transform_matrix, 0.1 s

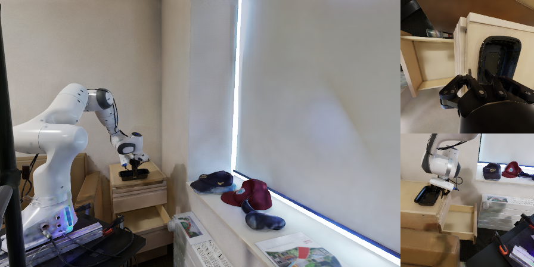R 646 251 29, 17 27 -95, 57 76 32, 42. Camera -380 -806 543, 88 45 -13, 45 -89 2
matrix: -0.805 0.567 0.173 0.646 0.592 0.758 0.272 0.251 0.023 0.322 -0.947 0.029; gripper: 0.042

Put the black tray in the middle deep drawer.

matrix: -0.801 0.564 0.200 0.658 0.599 0.753 0.274 0.254 0.004 0.339 -0.941 0.019
